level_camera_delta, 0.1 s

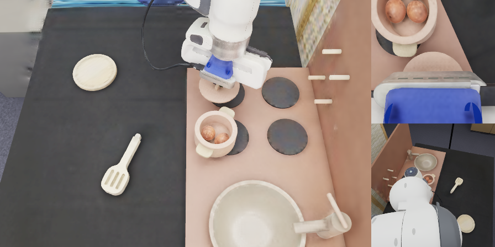R 70 633 448, -7 99 -14, -89 0 46, 7. Camera 758, -2 89 46, 100 2 0

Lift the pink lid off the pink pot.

R496520515499500501493
